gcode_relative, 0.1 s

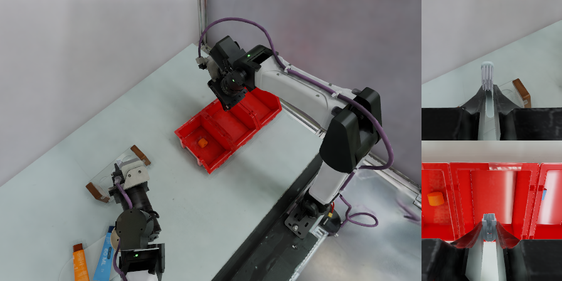R 402 -336 134, 39 -1 -92, -5 -100 -1, 14. L 445 23 212, 95 -30 2, -28 -91 -29, 8. Camera 153 -18 764, 29 -28 -91, -72 -70 -1

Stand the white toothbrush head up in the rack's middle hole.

T1 G91 G1 X-0.1 Y-0.4 Z-0.4 A0.1 B0.0 C0.2 S0.0
T2 G91 G1 X2.3 Y0.7 Z0.0 A-2.4 B2.3 C2.3 S0.0
